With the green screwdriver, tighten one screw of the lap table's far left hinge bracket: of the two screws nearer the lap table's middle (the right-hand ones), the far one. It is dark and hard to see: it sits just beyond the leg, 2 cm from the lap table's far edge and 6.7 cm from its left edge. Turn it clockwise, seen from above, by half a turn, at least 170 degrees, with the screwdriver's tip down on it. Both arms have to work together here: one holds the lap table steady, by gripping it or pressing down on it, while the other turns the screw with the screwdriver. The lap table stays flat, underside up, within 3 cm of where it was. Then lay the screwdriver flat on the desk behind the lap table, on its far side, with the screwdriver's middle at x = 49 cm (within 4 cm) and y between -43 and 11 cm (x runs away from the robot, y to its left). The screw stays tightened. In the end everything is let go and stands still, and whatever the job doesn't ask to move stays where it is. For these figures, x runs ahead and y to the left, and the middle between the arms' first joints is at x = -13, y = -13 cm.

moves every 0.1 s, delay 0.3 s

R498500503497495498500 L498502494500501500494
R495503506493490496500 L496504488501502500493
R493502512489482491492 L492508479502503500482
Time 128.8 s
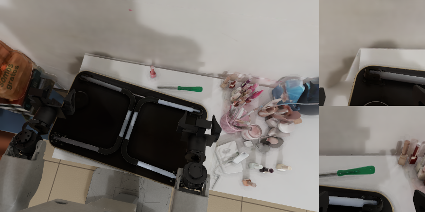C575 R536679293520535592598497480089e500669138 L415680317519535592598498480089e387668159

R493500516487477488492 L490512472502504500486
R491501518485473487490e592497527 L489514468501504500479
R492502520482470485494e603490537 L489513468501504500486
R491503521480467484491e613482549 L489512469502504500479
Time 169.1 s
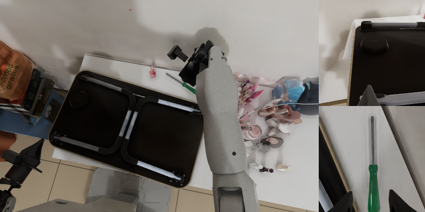C575 R527689331483598513560500580038e548661219 L397691273535528589593499464000e380639122

R502498501 L502494502
R501498501 L501495501
R501498501 L500497501
hold
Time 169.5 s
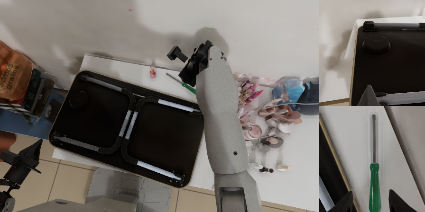C575 R527690331483598512560501580038e549660219 L397690273535527590593499464000e381639122

hold
hold
hold
hold
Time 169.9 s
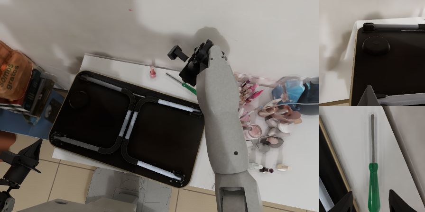C575 R528689331483598512560500580038e549660220 L397690273535527590593500464000e381639122

hold
hold
hold
hold
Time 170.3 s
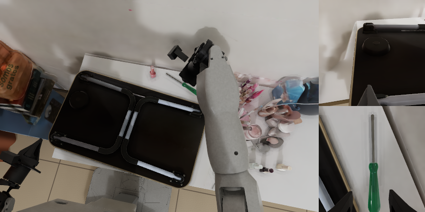C575 R528689331483598512560500580038e549660220 L397690273535527590593500464000e381639122

hold
hold
hold
hold
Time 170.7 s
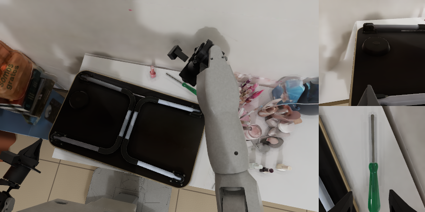C575 R528689331483598512560500580038e549660220 L397690273535527590593500464000e381639122

hold
hold
hold
hold
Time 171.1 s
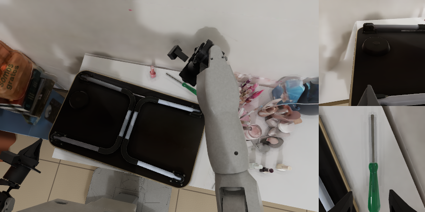C575 R528689331483598512560500580038e549660220 L397690273535527590593500464000e381639122

done
